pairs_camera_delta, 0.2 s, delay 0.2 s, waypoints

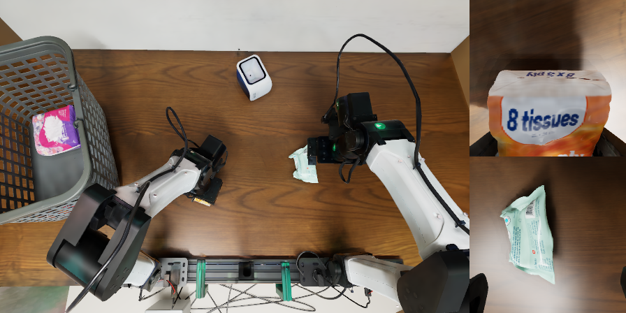R 248 -5 697, -2 12 99, 100 -1 2, 91. L -89 110 769, 3 39 92, 94 30 -15, 52. Camera 789, 1 -33 -94

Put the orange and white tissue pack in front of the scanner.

R: position x=+0 y=+0 z=+0 rotation rx=+0.3 ry=+0.0 rz=+0.1 grip=+1 | L: position x=+1 y=+4 z=+5 rotation rx=-0.3 ry=+0.2 rz=-0.5 grip=-4
